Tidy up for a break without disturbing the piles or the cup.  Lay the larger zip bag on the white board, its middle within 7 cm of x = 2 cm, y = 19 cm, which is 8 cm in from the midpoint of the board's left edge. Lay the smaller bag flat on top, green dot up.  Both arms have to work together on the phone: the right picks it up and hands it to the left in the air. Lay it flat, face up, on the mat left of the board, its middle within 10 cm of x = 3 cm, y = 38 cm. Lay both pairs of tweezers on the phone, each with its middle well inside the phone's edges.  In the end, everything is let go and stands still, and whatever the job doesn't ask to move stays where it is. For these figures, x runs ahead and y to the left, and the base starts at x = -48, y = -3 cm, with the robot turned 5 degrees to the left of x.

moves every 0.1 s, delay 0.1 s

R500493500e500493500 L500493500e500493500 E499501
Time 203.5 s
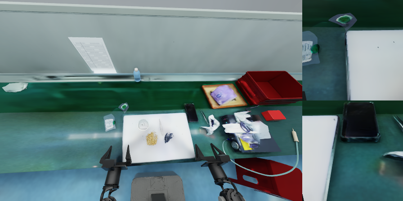C562 R583640254494536593600501505089e584625096 L463634251497535594600499504089e474626092 E500555

R500488499e500486499 L503484501e501487501
R500482499e500480499 L502478501e501481501
R500480499e500478499 L502477501e501478500
R500479499e500477499 L502476500e501478500
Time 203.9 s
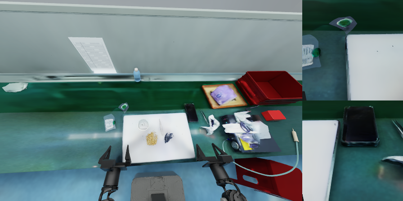C562 R583636254494536593600501505089e584622096 L463631251497535594600499504089e474622092 E500555

R500479499e500477500 L502476500e501478500
R500478500e500478500 L502476500e501478500
R500478500e499478500 L502476501e501478501
R500478500e499477500 L502476501e500478501
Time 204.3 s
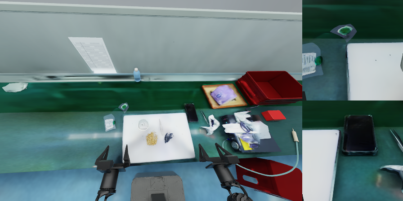C562 R583629254494536593600501505089e584615096 L463624251497535594600499504089e474616092 E500555

R500478500e500477500 L502476501e500478500
R500478500e500477500 L502476500e501478500
R500479500e500477500 L502476500e501478500
R500479499e500477499 L502476501e501478500
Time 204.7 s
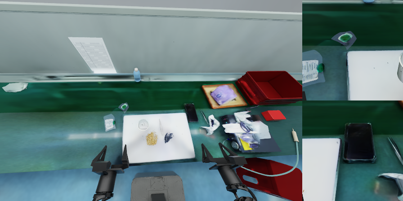C562 R583622254494536593600501505089e584608096 L463617251497535594600499504089e474608092 E500555

R500479499e500477499 L502476501e501478501
R500479499e500477500 L502476501e501478500
R500478500e500478500 L502476500e501478500
R500479500e500478500 L502476500e501478500
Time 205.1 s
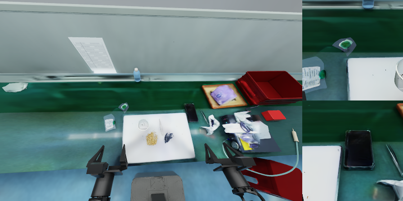C562 R583615254494536593600501505089e584601096 L463610251497535594600499504089e474601092 E500555

R500478500e500478500 L502476500e500478500
R500478500e500477500 L502476501e500478500
R500478500e500477500 L502476501e500478500
R500478500e500477500 L501476500e501477500
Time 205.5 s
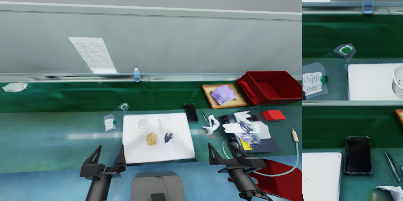C562 R583608254494536593600501505089e584594096 L463603251497535594600499504089e474595092 E500555

R500478500e500478500 L501476500e501478500
R500478500e500478500 L502477500e500478500
R500479500e500478500 L501477500e500478500
R500478500e500477500 L502476500e500478500
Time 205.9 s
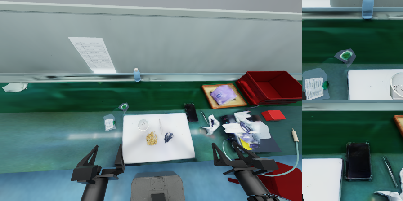C562 R583601254494536593600501505089e584587096 L463596251497535594600499504089e474588092 E500555

R500478500e500477500 L502476501e501478501
R500478500e500477500 L502476501e501478501
R500478499e500477499 L502476500e500478500
R500478499e500477499 L502476500e500478500
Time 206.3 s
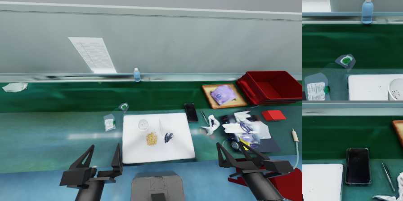C562 R583594254494536593600501505089e584580096 L463589251497535594600499504089e474580092 E500555

R500478500e500477500 L501476500e501478500
R500478500e500478500 L501476501e501478500
R500478500e500478500 L502477501e500478500
R500478500e500478500 L502476500e500478500
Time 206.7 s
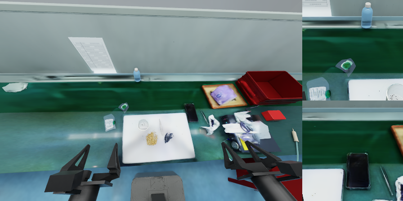C562 R583587254494536593600501505089e584573096 L463582251497535594600499504089e474573092 E500555

R500478500e500477500 L502476500e500477500
R500478500e500477500 L501476500e501477500
R500477500e500477500 L501476500e501478500
R500482500e500482500 L502481500e501483500
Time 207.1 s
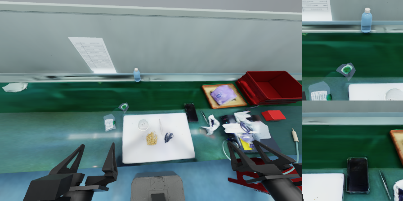C562 R583580254494536593600501505089e584566096 L463575251497535594600499504089e474567092 E500555

R500490500e500489500 L502488501e500490500
R500496500e500494500 L502494501e500495501
Re500496500 L501496500e500496500
Re500496500 L501497500e501496500
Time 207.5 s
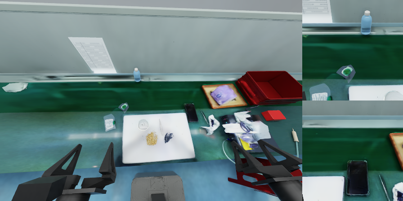C562 R583576254494536593600501506089e584563096 L463572251497535594600499504089e474564092 E500555

Re500496500 L502497500e501496500
L501497500
L501497500
L501498500
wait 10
B503504501
B506508501
B509512501
B511514500
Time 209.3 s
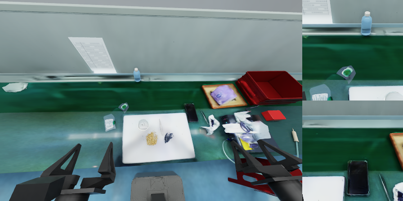C562 R582576255494536593600501506089e583563096 L462571252497535594600499504089e473564093 E500555

B512515500
B512515500
B512516500
B512516500
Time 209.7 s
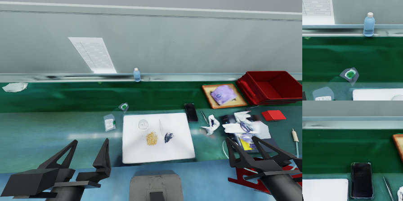C562 R578576257494536593600501506089e580563099 L459571254497535594600499504089e470564095 E500555

B513516500
B513516500
B513515500
B513515500
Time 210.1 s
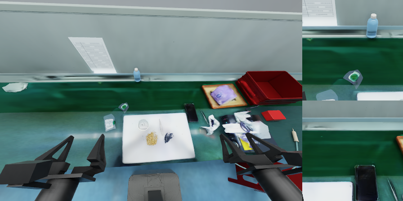C562 R574576260494536593600501506089e576563101 L455571257497535594600499504089e466564098 E500555

B512515500
B512516500
B512516500
B512516500
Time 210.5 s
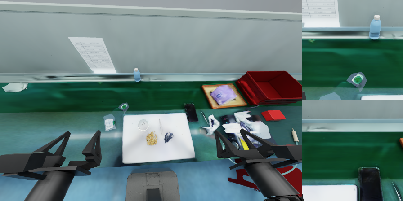C562 R571576263494536593600501506089e572563104 L451571260497535594600499504089e462564101 E500555

B513516500
B513515500
B513515500
B512515500
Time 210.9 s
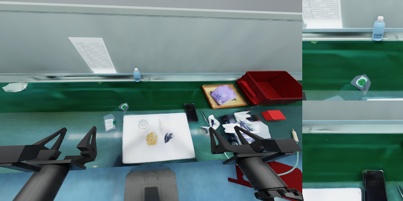C562 R567576266494536593600501506089e568563107 L447571263497535594600499504089e458564104 E500555

B512516500
B512516500
B512516500
B513516500
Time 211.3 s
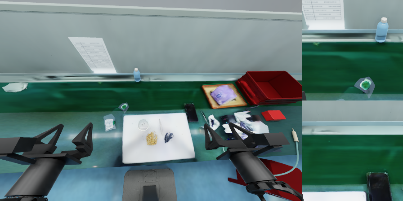C562 R563576269494536593600501506089e564563110 L443571265497535594600499504089e454564106 E500555

B513515500
B513515500
B513515500
B512516500
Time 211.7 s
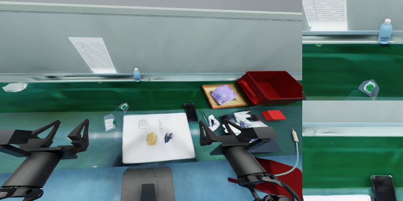C562 R559576272494536593600501506089e560563113 L439571268497535594600499504089e450564109 E500555

B512516500
B512516500
B512516500
B512515500
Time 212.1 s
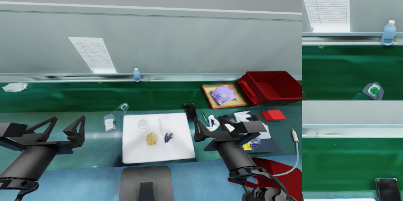C562 R555576274494536593600501506089e556563115 L435571271497535594600499504089e446564112 E500555

B513515500
B513515500
B510512500
B506508500
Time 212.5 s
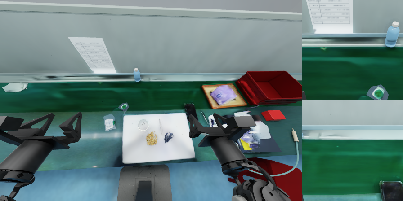C562 R551576277494536593600501506089e553563118 L432571274497535594600499504089e443564115 E500555

B504505500
hold
hold
hold
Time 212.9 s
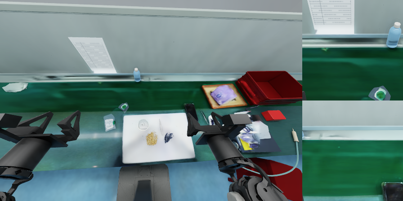C562 R550576278494536593600501506089e551563120 L430571275497535594600499504089e441564116 E500555

R504505503497500500500 L503503503500501500500
R509512507494500500500 L507508505500502500500
R518526516488500500500 L515518510500504500500
R525536522484500499500 L521526514500506500500
R531542528481501499500 L524531517500508501500
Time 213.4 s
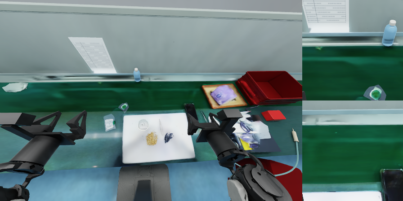C562 R554586281494549587600502505089e553566126 L435576277501535594600498500089e441565118 E500555

R533544530480501499500 L523532518501508501500
R533546531480500499500e530510557 L522531518501507501500
R534545531480500499500e533507559 L521530517500507501500
R536545531481500498500 L516520513500505500500
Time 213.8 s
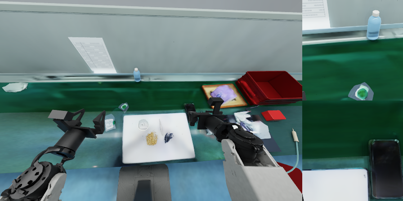C562 R566606291496573569600502504089e562571146 L444590284510535593599498490089e439567124 E500555

R535545532483501499500 L509512509501503501500
R534545530481501499500e603471562 L504505504
R541550529477500498500e613456577 L501501502
R548561524469501497500e618441596
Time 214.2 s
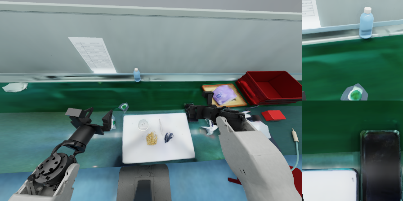C562 R571619301494584555600504504089e577570165 L448594287513534593599499486089e438568128 E500555

R555567521463502496500e614427616
R559556518465503495500e602424614
R566548513467505493500e588426606
R571539507472506492500e573434587
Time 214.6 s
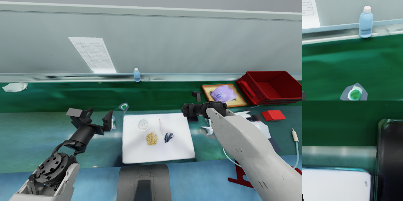C562 R565632305489592539599508510089e593563180 L448595287514534593599499486089e438568128 E500555

R575531502476508491500e560442569
R573521501482508491500e548452553
R566512502487507492500e537462538
R552501505493506494500e524473525
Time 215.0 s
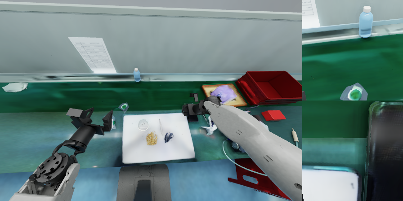C562 R573641305493598521600505507089e604553195 L448595287514534593599499486089e438568128 E500555

R533493509498504496500e512485512
R510493507
R496499501
R494501498
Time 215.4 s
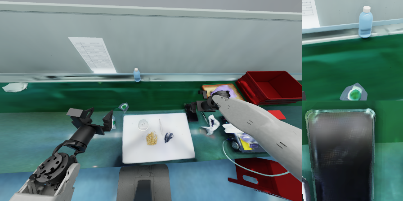C562 R586639309500598518600499502089e610547201 L448595288514534593599499486089e438568128 E500555

R497501498
hold
hold
hold
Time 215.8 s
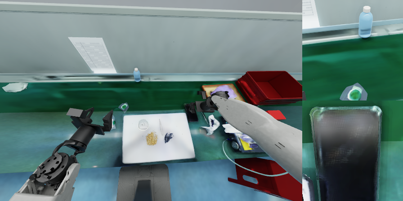C562 R585640308500598518600500502089e609548202 L448595288514534593599499486089e438568128 E500555

R496506505500499495500
R492513510500499490500
R485520515500499488500
R480520519501500488500e473502530
R487514517501500493500e485496527
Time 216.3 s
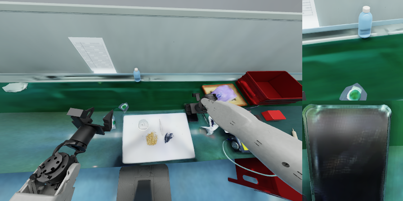C562 R582648309514598517599485503089e602550205 L448595288514534593599499485089e437568128 E500555

R495507513
R498505510502501502500
R499508502
R499507499e502493508
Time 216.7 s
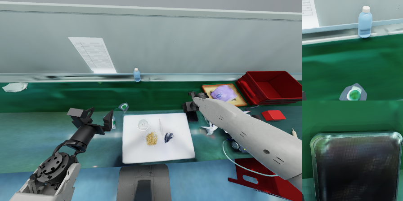C562 R580651314518597519598481503088e598549212 L448595288514534593599499485089e437568128 E500555

R503501501e507490508
R509499499
R515497501
R515498499
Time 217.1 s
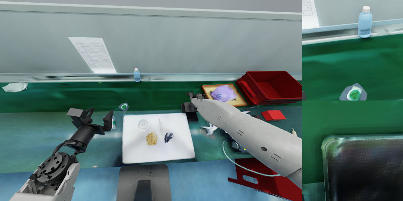C562 R579653314517597519598482503088e599548214 L448595288514534593599499485089e437568128 E500555

R513498500
R508498501e507491505
R506498501e506491505
R504498501
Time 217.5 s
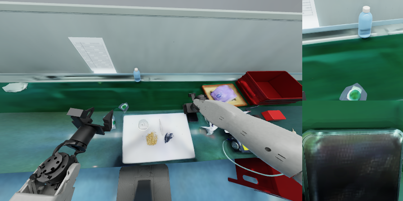C562 R583653313518597519598481503088e600546214 L448595288514534593599499485089e437568128 E500555

R505497502
R503498501
R503498501
R502498501
R502498500
R501498500
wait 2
R500500500500500502500
R501501500500500504500
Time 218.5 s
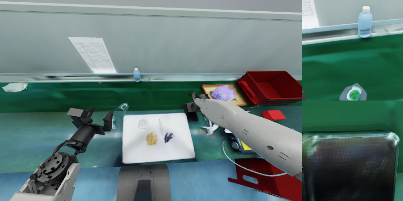C562 R583653314517597519598482503088e601545215 L448595288514534593599499485089e437568128 E500555

R503501500500500506500
R506502499500500506500
R507502499500500506500e510489505
R507503499500500506500e510488506
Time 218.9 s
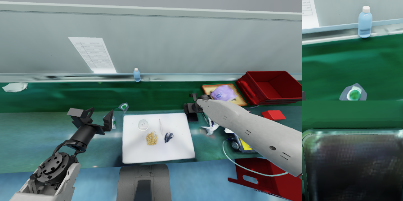C562 R582655313508598518600491504088e602544215 L448595288514534593599499485089e437568128 E500555

R507502500500500506500
R504501501500501506500
R503500500500501504500
R502499500
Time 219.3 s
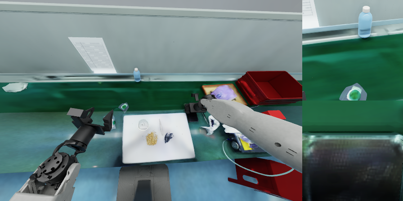C562 R583656314499598518600500504088e605542217 L448595288514534593599499485089e437568128 E500555

hold
R501498500
R502498500
hold
hold
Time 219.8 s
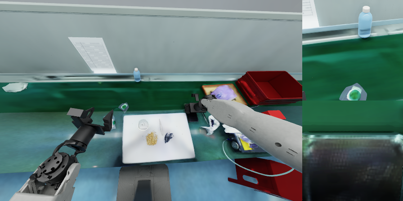C562 R583656314498598518600501504088e605542217 L448595288514534593599499485089e437568128 E500555

hold
hold
hold
R501499500500500499477
R500499500500500499477
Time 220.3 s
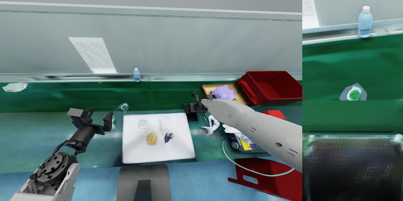C562 R584656314498598518600502504085e605542217 L448595288514534593599499485089e437568128 E500555

R500499500500500500485
R500499500500499500485
R499499500500499500486
R500495499 L503502502
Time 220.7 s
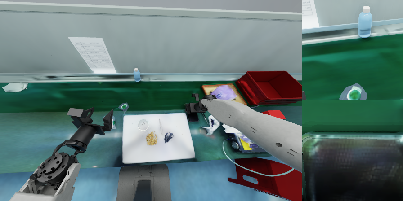C562 R584656314498598518600501504081e605541217 L448595288514534593599499485089e437569128 E500555

R500491499 L506505503
R498481501 L512512507501501499500
R493474503 L517517510
R477468507502502502490 L522525514501502500500
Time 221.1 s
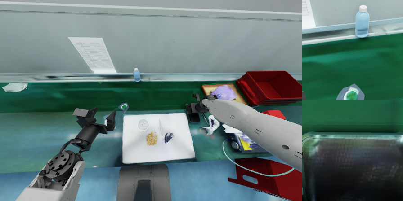C562 R585653312500598517600499504081e608541215 L451599289515533593599500484089e438569131 E500555

R464464513504503501490e507492501 L527526517502502500500
R444465514517502502490e508498491 L527528518502502499500
R432464518530502502490 L526528519502501499500
R428467515524502502490 L523524516
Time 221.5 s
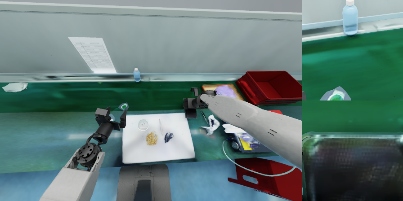C562 R571638319502594535600498498081e610539214 L461610296519531593598500480089e441571138 E500555

R430479505513502500490 L520520514501501500500
R426483512507503501490e461525506 L514513510e499501516
R418480519505503503490e451527512 L508507508e495501512
R414481522502503504490 L504502504
